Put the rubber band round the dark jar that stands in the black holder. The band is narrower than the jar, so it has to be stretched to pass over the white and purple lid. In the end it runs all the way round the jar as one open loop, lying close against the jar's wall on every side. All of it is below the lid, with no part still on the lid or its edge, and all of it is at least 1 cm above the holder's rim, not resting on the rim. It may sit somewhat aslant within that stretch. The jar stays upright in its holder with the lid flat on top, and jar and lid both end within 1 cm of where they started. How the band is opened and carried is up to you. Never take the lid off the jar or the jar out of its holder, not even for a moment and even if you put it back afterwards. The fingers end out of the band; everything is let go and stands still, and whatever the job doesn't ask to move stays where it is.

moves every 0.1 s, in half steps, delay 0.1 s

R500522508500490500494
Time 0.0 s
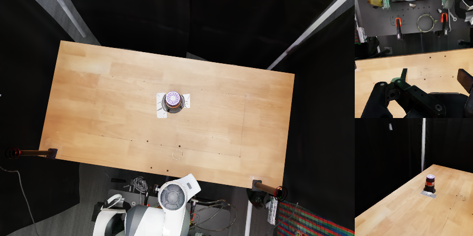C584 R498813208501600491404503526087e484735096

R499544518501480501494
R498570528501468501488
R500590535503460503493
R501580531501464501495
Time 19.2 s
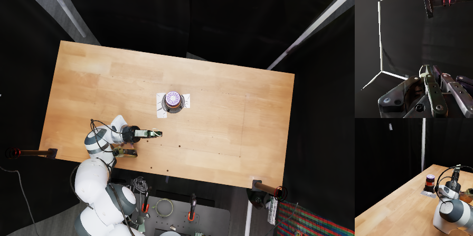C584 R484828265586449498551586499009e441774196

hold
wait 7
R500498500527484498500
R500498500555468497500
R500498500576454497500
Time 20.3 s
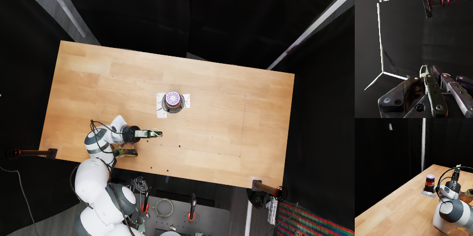C584 R484828265586449497551584516009e441774196

R500498500585448497500
R497510500571458503500
R494520500553470508500
R494532500543480516500
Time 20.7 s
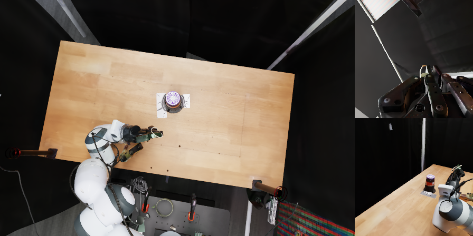C584 R484830265587451496543573553009e441774196

R494540503542484520500
R494546503542484523500
R495548506542484525500
R496550504542484525500
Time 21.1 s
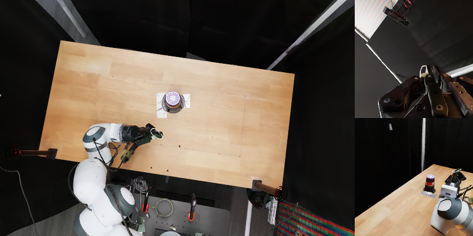C584 R484835264592461494532565569009e441774196

R496548504542486525500
R497546503539486526500
R499542501538486524500
R499530501529490522500
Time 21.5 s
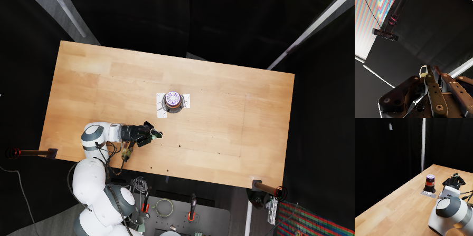C584 R484843265596473494520552583009e441774196

R499522499523490519500
R500518497520492516500
R501516496518492516500
R501516493516492515500
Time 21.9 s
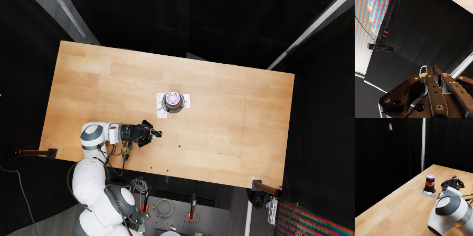C584 R483847266598481495513542590009e441773195

R503510491510494512500
R505510489510494512500
R505510489510494512500
R505508489507494510500
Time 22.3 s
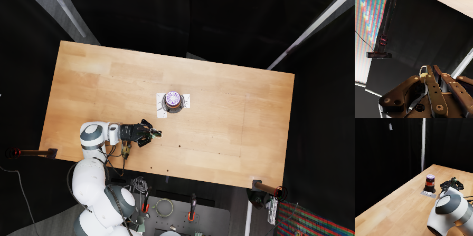C584 R483850267599486495509535593009e441772195

R505502489503496508500
R504498487500496506500
R504496487497496506500
R504496487497496506500
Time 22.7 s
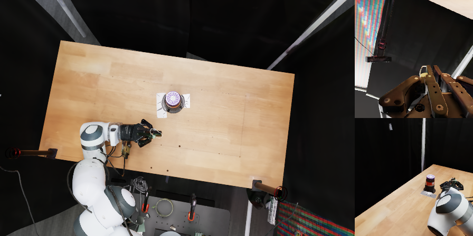C584 R483851267599487496508533594009e442771195

R504496487497496506500
R505494489
R503494491
R503496497
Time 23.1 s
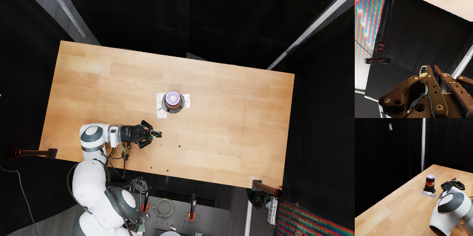C584 R484850265599490497506534594009e442769194

hold
hold
R499500504
R497500506
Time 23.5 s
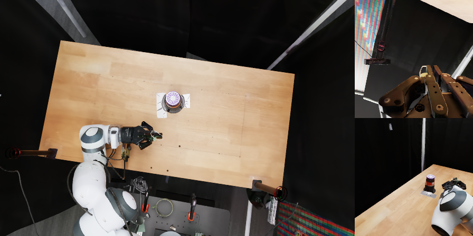C584 R484850264600491497506534594009e443767193

R497500506
R499500507
R500500506
R500500506
R500500506
R500502503
hold
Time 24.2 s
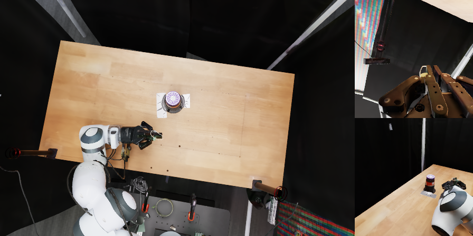C584 R484850265599490498505534594009e443768193

hold
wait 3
R499498504
R499498504
R497498503
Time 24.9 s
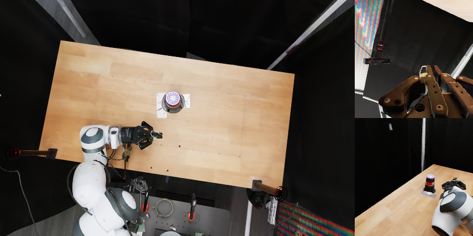C584 R484850265599490498505534594009e442768194

hold
hold
hold
hold
